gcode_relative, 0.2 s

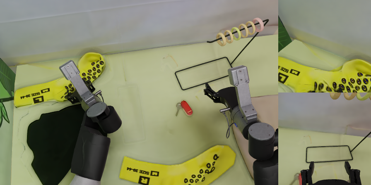R 469 -228 149, 80 10 -59, 13 -99 2, 70. L 551 224 35, 63 37 -68, 50 -87 0, 54. Camera 141 59 1091, 33 -4 -94, -12 -99 0

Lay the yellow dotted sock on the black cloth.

T2 G91 G1 X-1.9 Y-0.4 Z15.8 A0.3 B-0.3 C-0.7 S12.8
